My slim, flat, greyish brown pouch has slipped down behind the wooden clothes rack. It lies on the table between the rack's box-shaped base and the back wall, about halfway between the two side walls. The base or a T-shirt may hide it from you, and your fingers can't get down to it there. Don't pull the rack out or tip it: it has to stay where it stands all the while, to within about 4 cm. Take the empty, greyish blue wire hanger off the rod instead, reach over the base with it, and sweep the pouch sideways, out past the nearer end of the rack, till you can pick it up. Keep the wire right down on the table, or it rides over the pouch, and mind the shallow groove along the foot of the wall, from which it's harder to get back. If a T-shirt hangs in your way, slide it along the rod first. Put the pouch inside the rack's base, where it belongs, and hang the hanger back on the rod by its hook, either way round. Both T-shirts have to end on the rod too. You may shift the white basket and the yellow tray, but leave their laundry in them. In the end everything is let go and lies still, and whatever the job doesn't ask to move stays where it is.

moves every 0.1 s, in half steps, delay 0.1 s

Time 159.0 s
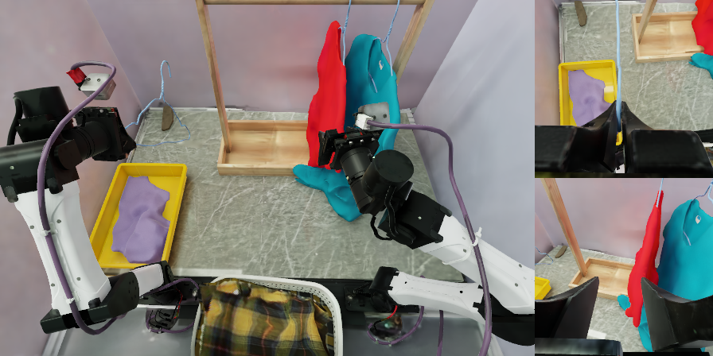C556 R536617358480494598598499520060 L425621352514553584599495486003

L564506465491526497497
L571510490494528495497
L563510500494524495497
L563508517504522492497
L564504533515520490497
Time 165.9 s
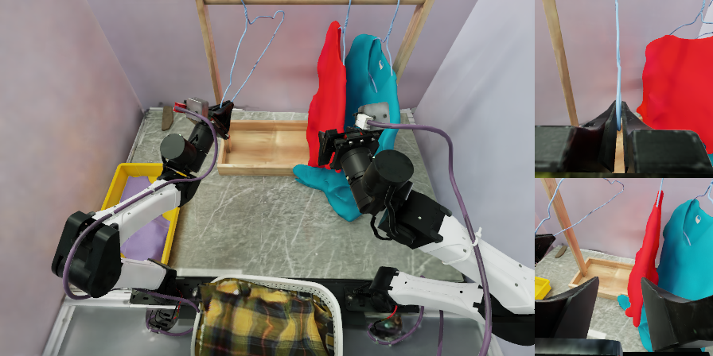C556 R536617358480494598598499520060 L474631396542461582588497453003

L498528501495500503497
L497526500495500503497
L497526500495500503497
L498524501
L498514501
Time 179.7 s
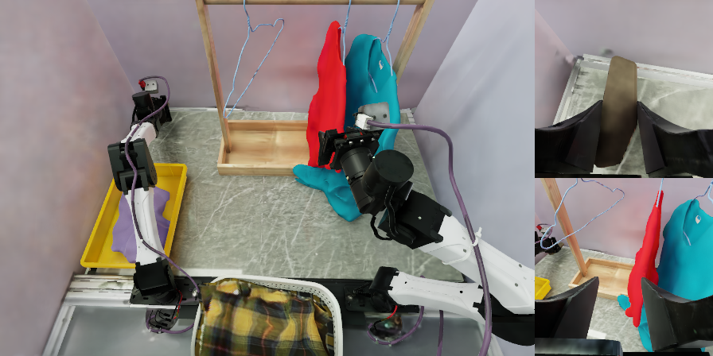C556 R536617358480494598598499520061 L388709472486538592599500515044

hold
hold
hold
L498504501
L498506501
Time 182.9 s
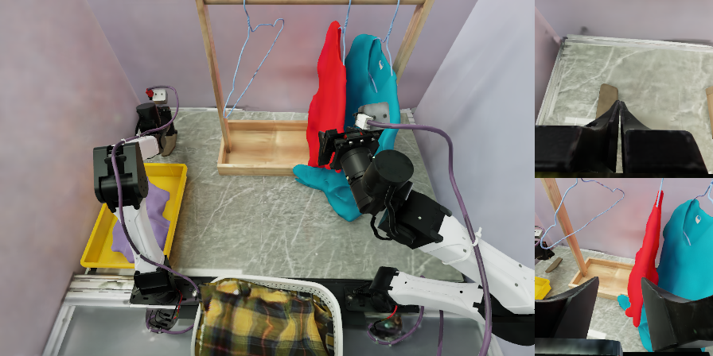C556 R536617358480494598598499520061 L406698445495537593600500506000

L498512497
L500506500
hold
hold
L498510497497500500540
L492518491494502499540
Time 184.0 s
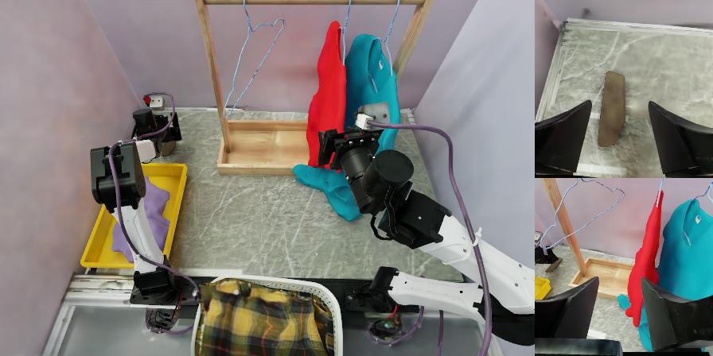C556 R536617358480494598598499520061 L402704441495542590600500506081

L493526490496504501500
L493526490
L496520491
L495518493497504500500
L495514496
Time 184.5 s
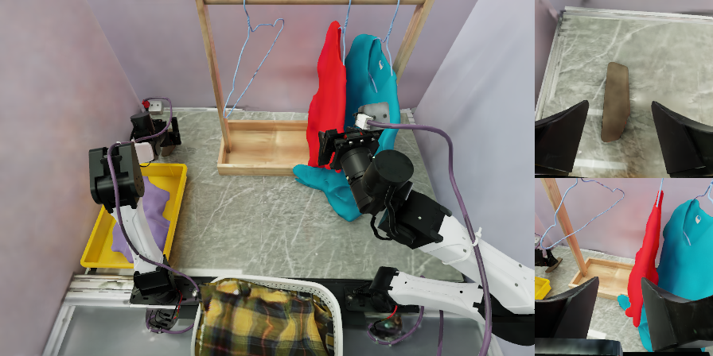C556 R536617358480494598598499520061 L401707438496545589600500504085

L492514496
L494516495497502500500
L497514495
L499510498
L502508499
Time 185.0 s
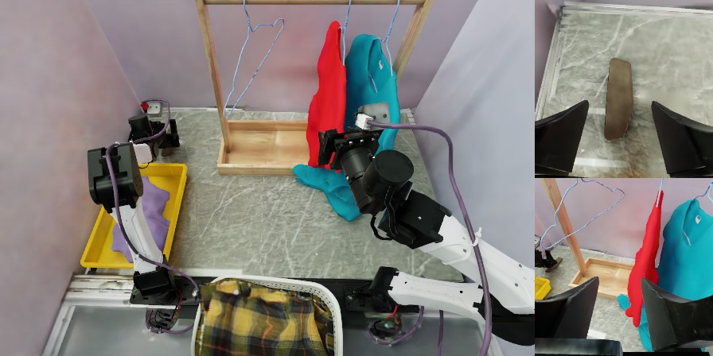C556 R536617358480494598598499520061 L400709438497546589600500503085

L502508499
L502508499
L502508499
L502506499
L500504500
hold
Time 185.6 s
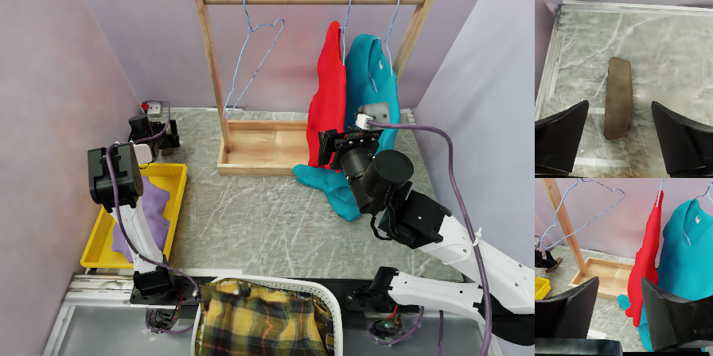C556 R536617358480494598598499520061 L400710438498546589600500503085

hold
hold
hold
L499508506502498499489
L498518511503498500489
L495530518504496499491
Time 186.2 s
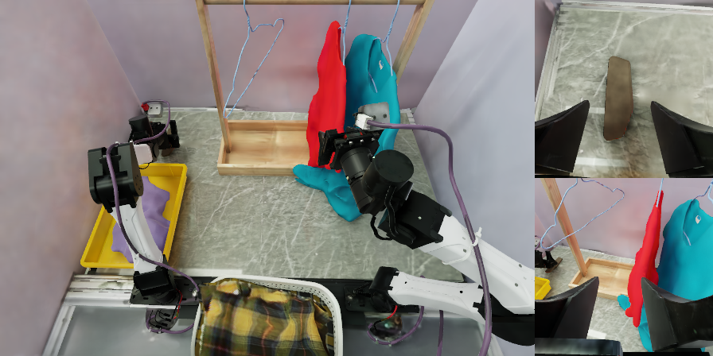C556 R536617358480494598598499520061 L400711438498546589600500503075

L493534522504496499500
L493532525507494500500
L492524527510494500500
L492516527513494501500
L493516525510494500500
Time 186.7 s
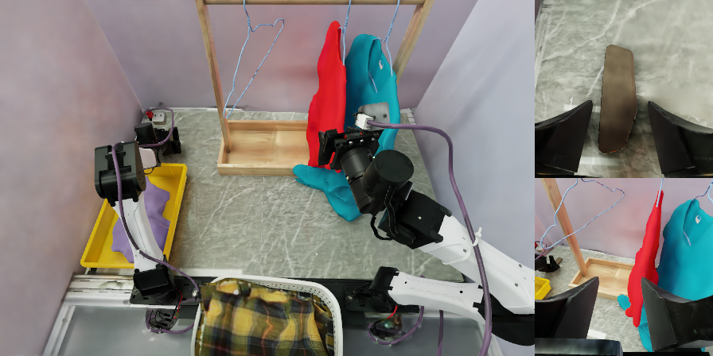C556 R536617358480494598598499520061 L399720440498545589600500503074

L494522516504494499500
L497532509
L498532501496496498500
L500532497493496497500
L501532494491496497500
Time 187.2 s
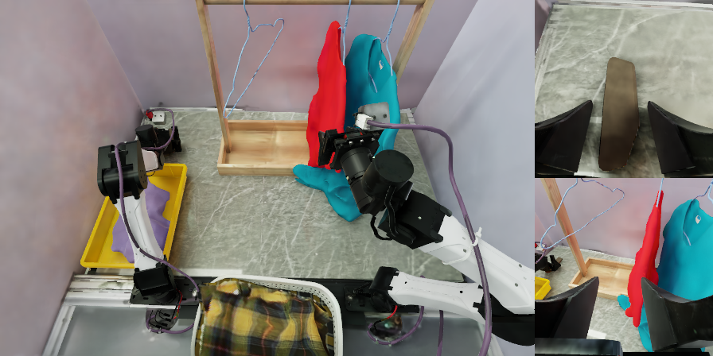C556 R536617358480494598598499520061 L399720443497539592600500503074

L501532492489496498500
L500532490489496498460
L500532490488496496460
L500532490488496496460
L500532490488496496460
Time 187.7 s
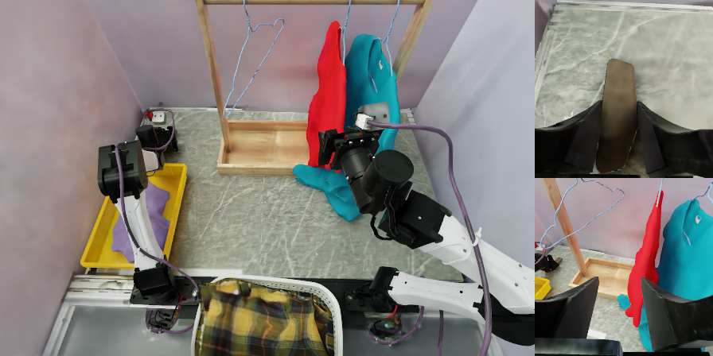C556 R536617358480494598598499520061 L399720443497538592600500503044

L500532490486496498460
L502530489487496499460
L501518487489496498490
L502506486489496498490
L503490483489496498490
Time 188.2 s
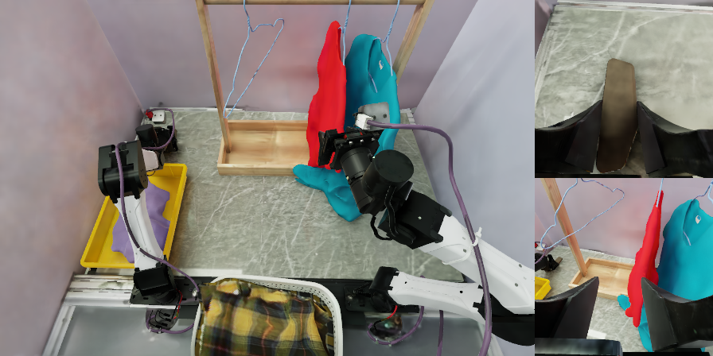C556 R536617358480494598598499520061 L399720444497538592600500504044

L505472482489496498490
L506456481489498498490
L506438481492498499490
L508428487
L509416496
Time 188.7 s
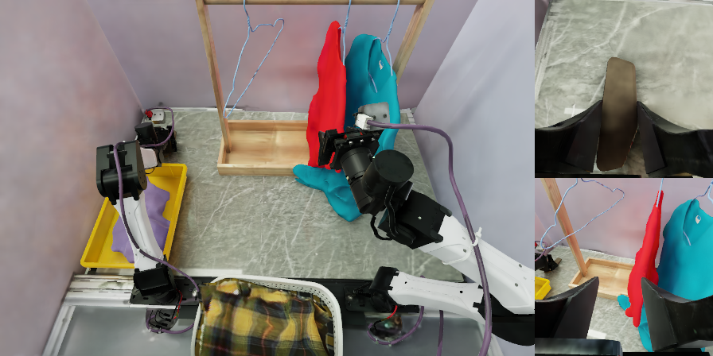C556 R536617358480494598598499520061 L399720440496547588600500505044

L508418504507500500490
L505420511513500501490
L504420517516500501490
L503420518518502502490
L503420518518502502490
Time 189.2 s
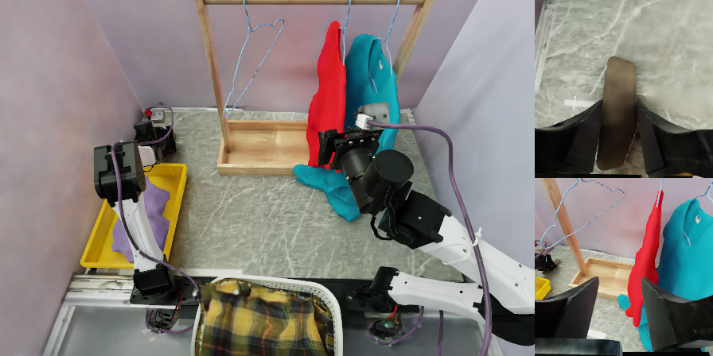C556 R536617358480494598598499520061 L399719439495550586600499506044

L503420518518502502490
L505422518518502502490
L502426523519500503490
L499440523518500502490
L498462518514500502490
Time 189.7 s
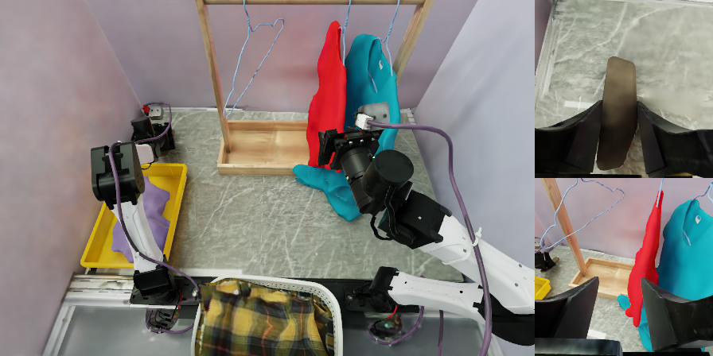C556 R536617358480494598598499520061 L399712439495547588600499506044

L500482514508500501490
L500492510
L500496507
L501498504
hold
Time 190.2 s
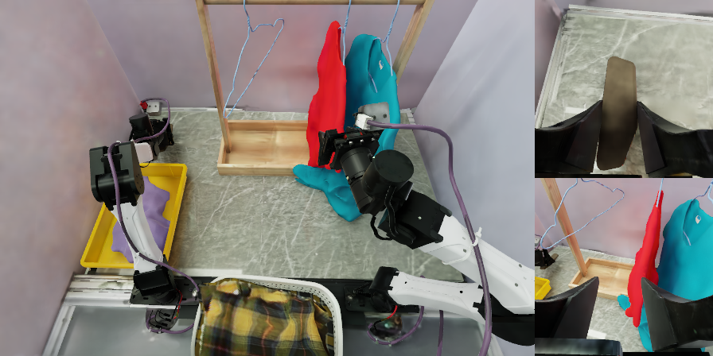C556 R536617358480494598598499520061 L398709441495544590600500506044

L503506500
L502508499
L502508499
L500508497
L499508498
L499508498
L499508498
L499506498
L499506498
L499508498
L514496493498504501490
L530486487498506501490
L553468475498510501490
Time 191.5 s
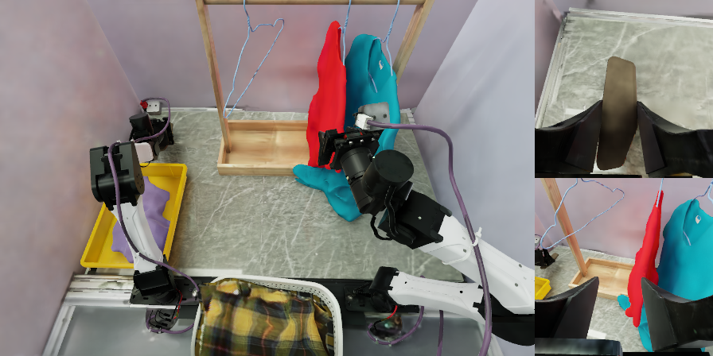C556 R536617358480494598598499520061 L399709441495543590600500506044

L570452464498514501490
L579440450498516501490
L579438445498516501490
L556460451496514501490
L554482441491516501490
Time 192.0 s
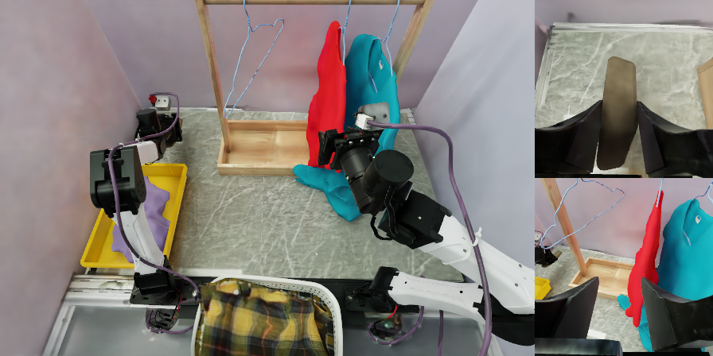C556 R536617358480494598598499520061 L413697437503540592600500497044

L555498428488518501490
L553508426488518501490
L562502421491522501490
L562496418496526501490
L557502414497526502490
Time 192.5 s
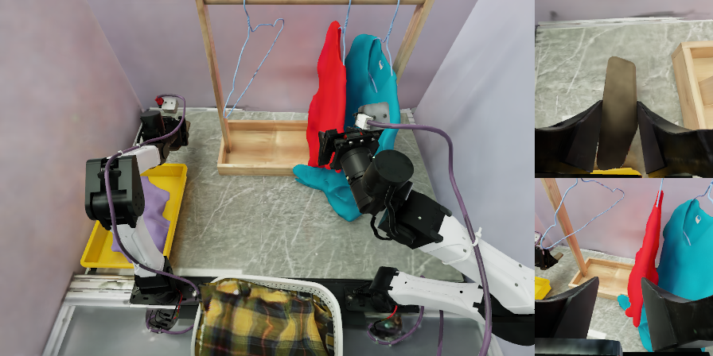C556 R536617358480494598598499520061 L421695427510543590599500489044

L559502410497528502490
L560502412497528502490
L560502414497528502490
L566506413497530502490
L568510412496530501490
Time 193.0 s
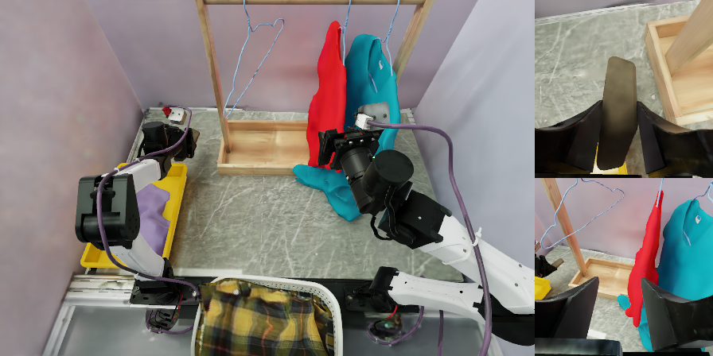C556 R536617358480494598598499520061 L431692413522542588597501476044

L565518415494528502490
L574524424492530503490
L580526432492530503490
L575530440492528503490
L580534447491528501490
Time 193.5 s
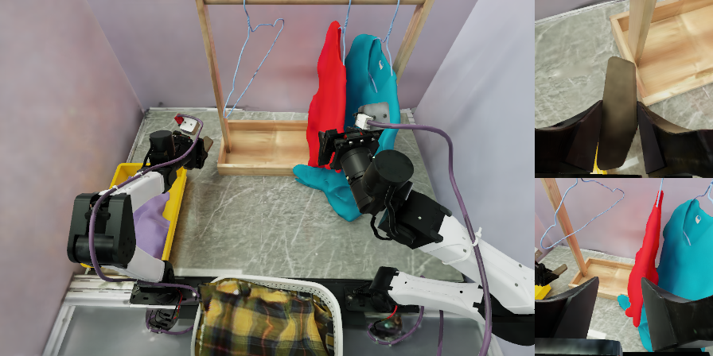C556 R536617358480494598598499520061 L445691403535541584592502461044

L583536455492528503490
L583534462494526502490
L588538473494526502490
L586542484492522503490
L573544493492518503490
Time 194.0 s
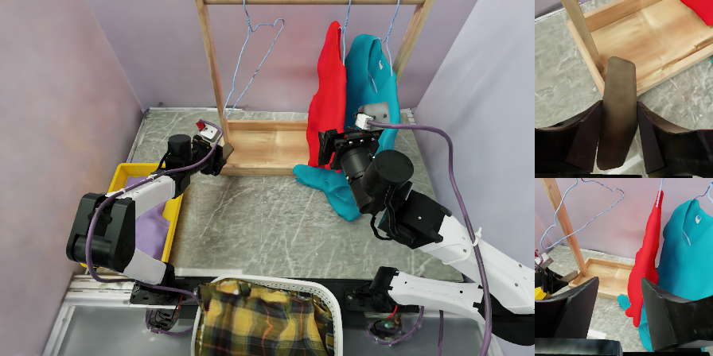C556 R536617358480494598598499520061 L461694398548542577584502446044

L571534514493512505490
L568514538498508504490
L559504547
L557508553500502503490
L549518556495500503490
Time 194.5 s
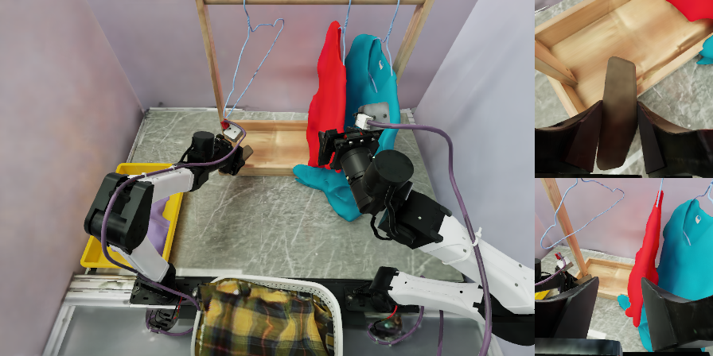C556 R536617358480494598598499520061 L475697403553545572580503440044

L548518562492498503490
L551522562491498504490
L552528557487498506490
L548532552486498507490
L548538552484498509490
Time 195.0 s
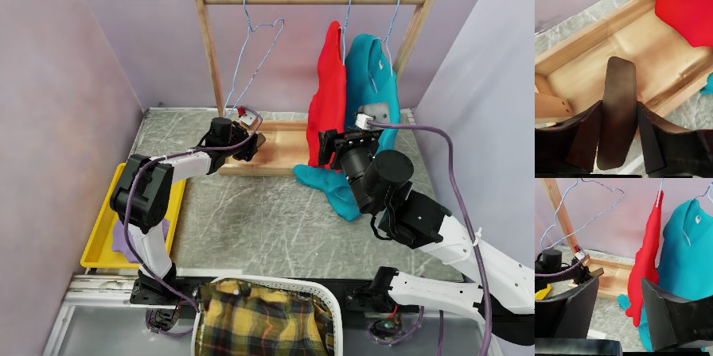C556 R536617358480494598598499520061 L487697418553545572579504439044

L547542550484496509490
L540542543484496509490
L536552538483498507490
L533560533483498507490
L519554521485498506490
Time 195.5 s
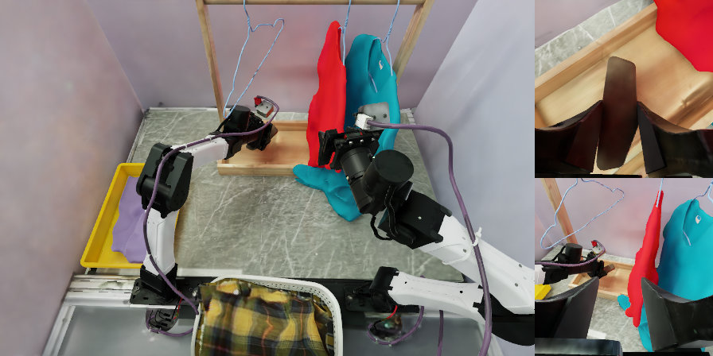C556 R536617358480494598598499520061 L497700430552548570579503439044

L511566509487498506490
L506568498489498505490
L506558498491498504490
L506554501494498502490
L507542503
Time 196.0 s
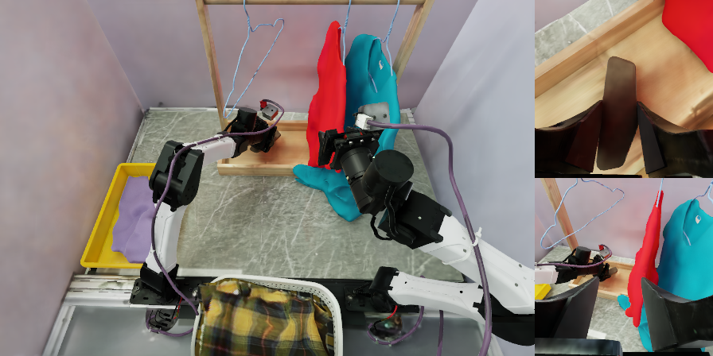C556 R536617358480494598598499520061 L499710431550554568580502440044

L506532505
L505532504
L504530502
L503530500
L503532498
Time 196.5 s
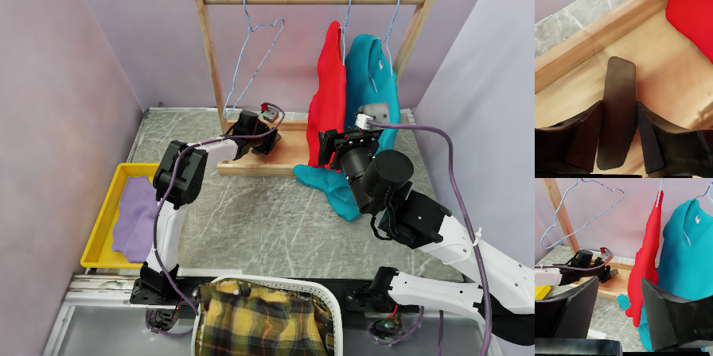C556 R536617358480494598598499520061 L499712432550553569580502440044

L503536498
L503538498
L502536496
L501530494
L501524494
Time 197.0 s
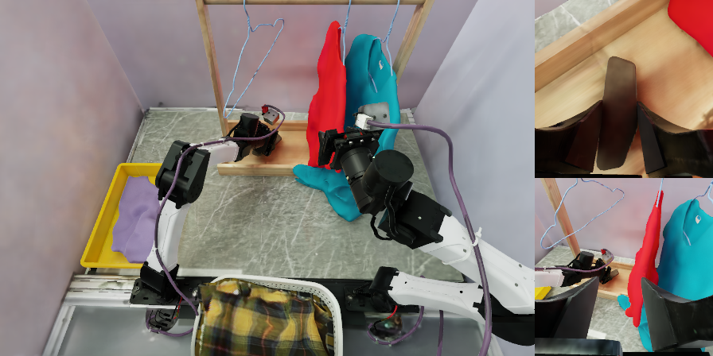C556 R536617358480494598598499520061 L500715433550553569580502440044

L501520494
L500520493
L500522493
L498522494
L498520494
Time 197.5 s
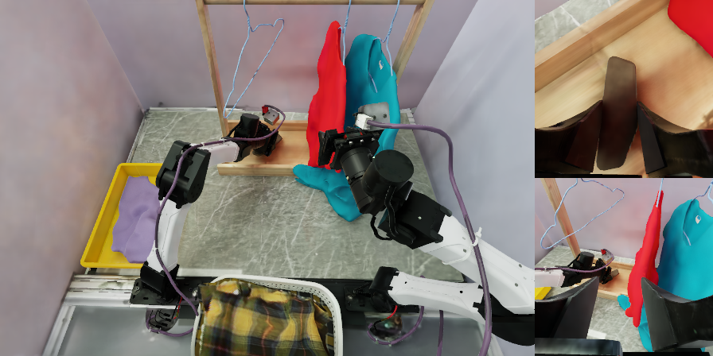C556 R536617358480494598598499520061 L500715433550552569580502440044

L497518492
L495512493
L497506495
L498502497
L498502497
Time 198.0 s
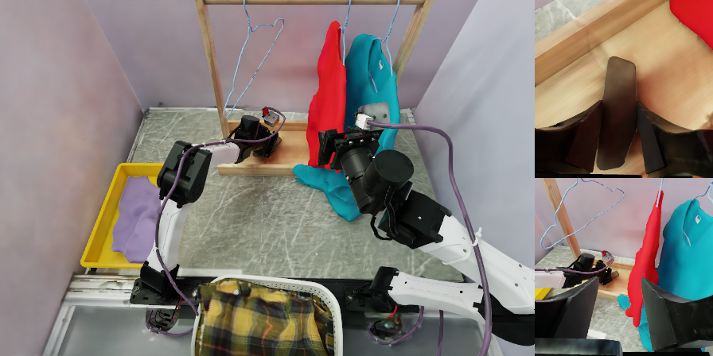C556 R536617358480494598598499520061 L500717433550553568580502440044

L498502497
L498502497
L498502497
L498502497
L498502497
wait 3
L498502497
hold
L498502497
hold
L499502498498500501531
L498502497498500501531
L499502498498500501529
L502494503
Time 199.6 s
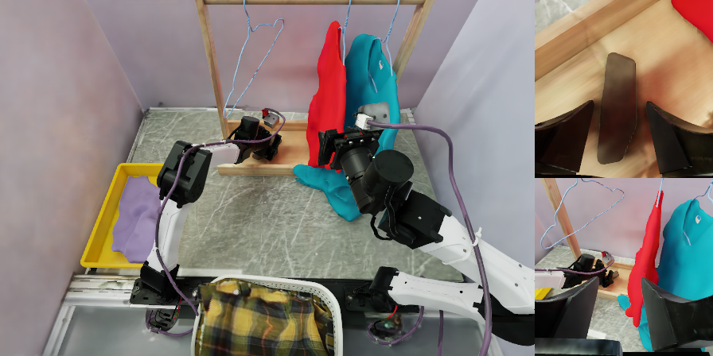C556 R536617358480494598598499520061 L499718432549554568580502440073

L502494503
L502494503
L502494503
L502494503
L502494503
L499478498
L497462495
L487444485
L480426475505500497500
L467412460510500493500
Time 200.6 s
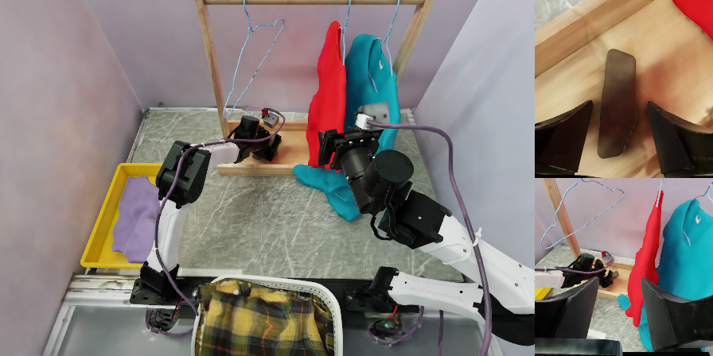C556 R536617358480494598598499520061 L498716429549557567580501440073

L456408448515500490500
L455424446516500489500
L460436457520500486500
L466446475519500485500
L470454485519500485500
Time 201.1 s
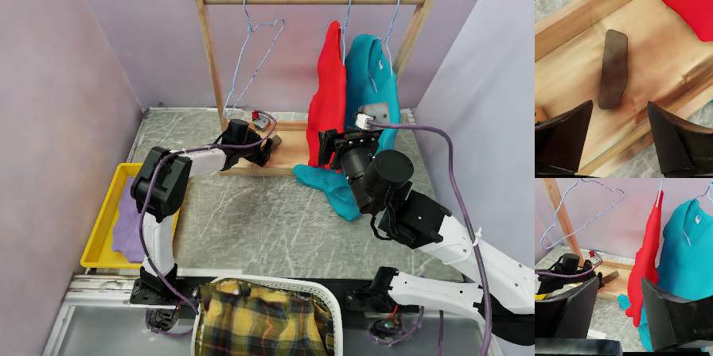C556 R536617358480494598598499520061 L490707416550554568580501440073

L482458498517500486500
L487456502516502489500
L491456504516502489500
L487460499515502490500
L484462499515500490500
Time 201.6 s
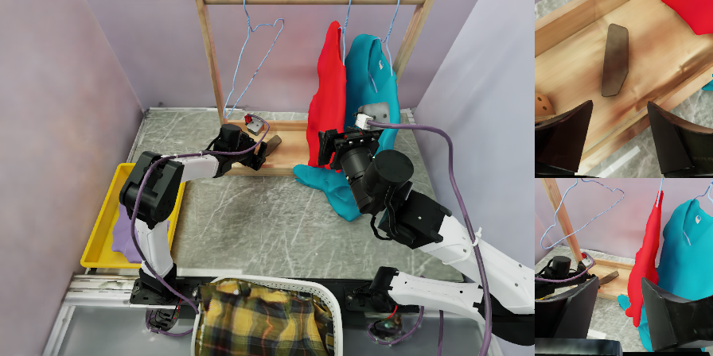C556 R536617358480494598598499520061 L487705412551551569580501440073

L486462500515500490500
L487462502515500490500
L487464502515500490500
L489464505513500491500
L494466509513500491500
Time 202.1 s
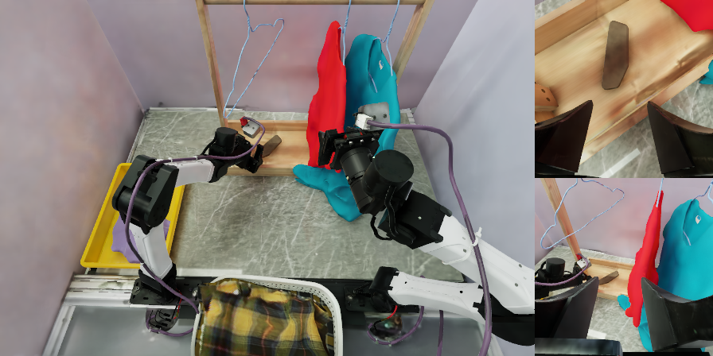C556 R536617358480494598598499520061 L485704410552548571580501441073

L496468512511500492500
L496472512511500492500
L496474512510500493500
L496474512510502493500
L496474512508500494500
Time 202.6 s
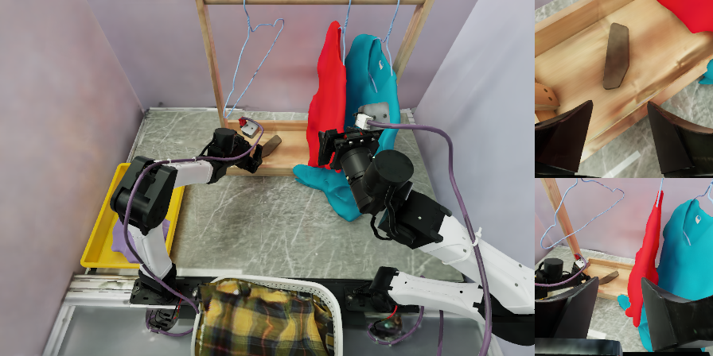C556 R536617358480494598598499520061 L485703410552546572581501441073

L499480508507500495500
L502490503
hold
L500506497
L500506497
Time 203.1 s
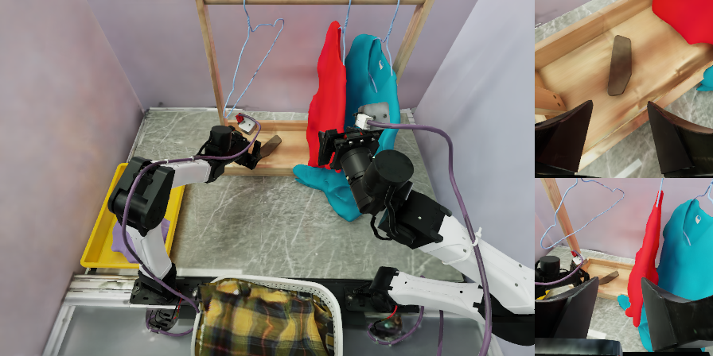C556 R536617358480494598598499520061 L485699412553542573581501441073

L500506497
L500506497
L500506497
L500506497
L500506497
L500504497
L500504497
L499504498
L499504498
L499504498
L500504500
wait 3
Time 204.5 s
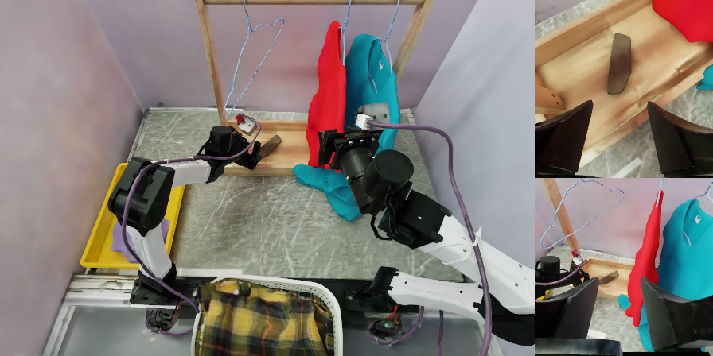C556 R536617358480494598598499520061 L484700411553543573581501441073

hold
hold
hold
hold
hold
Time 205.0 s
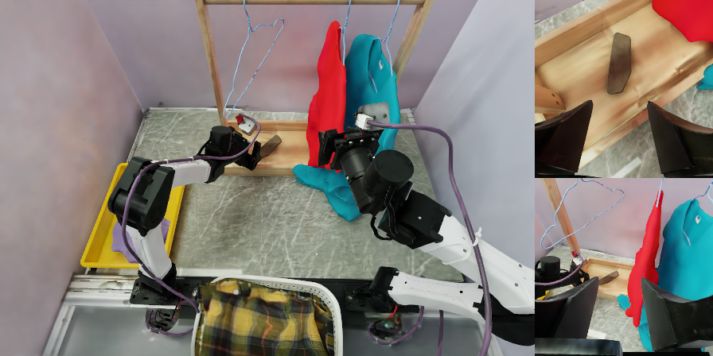C556 R536617358480494598598499520061 L484700411553543573581501441073

hold
hold
hold
hold
hold
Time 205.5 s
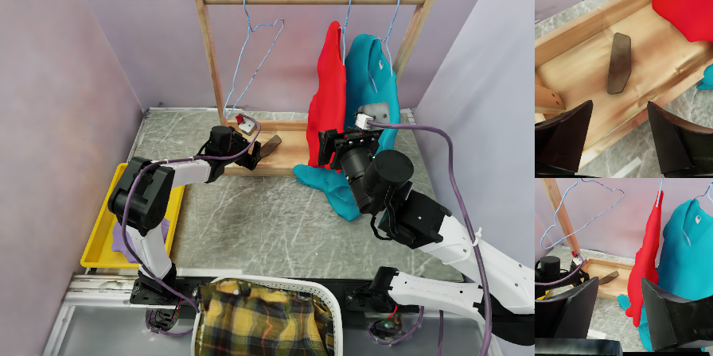C556 R536617358480494598598499520061 L484700411553543573581501441073

done
